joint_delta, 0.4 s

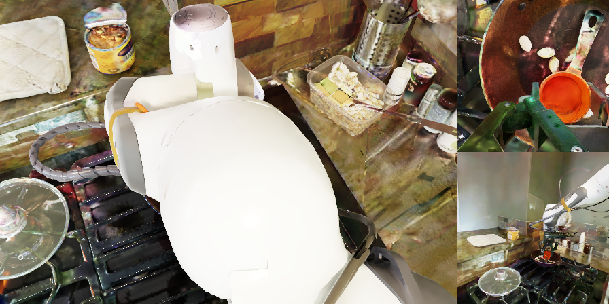R joints -15 15 1 -115 0 130 26, 577 -143 95, -2 0 -100, 65 76 -1, 53. Camera 152 -6 815, 51 -21 -83, -38 -93 0

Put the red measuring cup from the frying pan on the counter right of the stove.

R500502500487502526499459
